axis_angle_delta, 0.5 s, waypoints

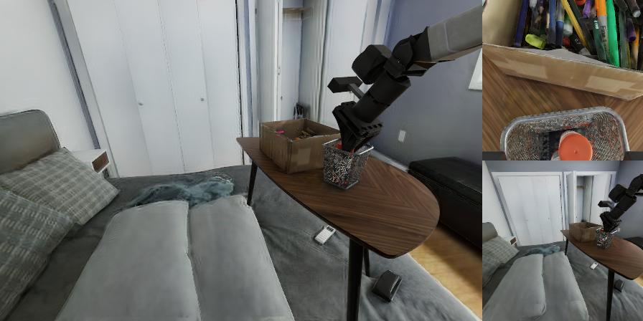R 477 49 98, 55 14 -82, 23 -97 -1, 25. Camera 42 482 316, 88 -28 -40, -31 -95 -2

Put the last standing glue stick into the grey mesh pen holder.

position: -0.3 -0.3 -0.2; rotation: -0.45 0.81 -0.36 1.1; gripper: 3.7
